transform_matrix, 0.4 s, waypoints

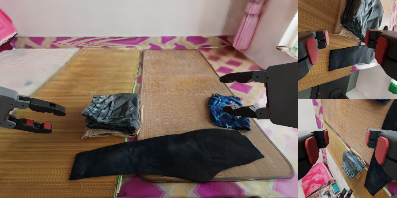R 618 -333 343, 76 29 -57, -56 -15 -82, 106. L 602 458 190, 35 -61 -71, 19 -69 69, 106. Base. Head 0 39. Camera 133 0 706, 78 0 -63, 1 -100 0
right matrix: 0.328 -0.555 0.764 0.618 -0.944 -0.155 0.293 -0.333 -0.045 -0.817 -0.575 0.343; gripper: 0.106
left matrix: 0.917 0.195 0.348 0.602 0.379 -0.693 -0.613 0.458 0.122 0.694 -0.709 0.190; gripper: 0.106
base: 0.000 0.000 0.000
head: -0.001 0.685

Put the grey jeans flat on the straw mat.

right matrix: 0.449 -0.477 0.756 0.702 -0.893 -0.219 0.392 -0.231 -0.021 -0.851 -0.524 0.287
left matrix: 0.860 0.180 0.478 0.639 0.502 -0.472 -0.725 0.449 0.095 0.863 -0.496 0.167
base: 0.000 0.000 0.001
